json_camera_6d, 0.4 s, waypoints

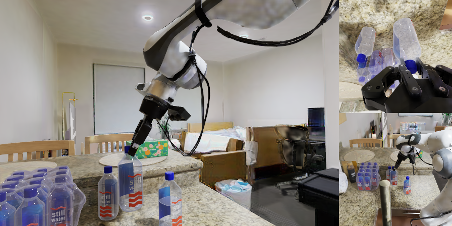R -111 110 556, -43 89 -13, 23 -3 -97, 29. Camera 360, -2 -100 1
{"arm": {"position": [-0.111, 0.110, 0.556], "rotation": [0.871, 0.450, 0.195, 0.235, -0.032, -0.972], "gripper": 0.029}}

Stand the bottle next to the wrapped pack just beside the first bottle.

{"arm": {"position": [-0.069, 0.152, 0.539], "rotation": [0.867, 0.458, 0.198, 0.233, -0.021, -0.972], "gripper": 0.000}}
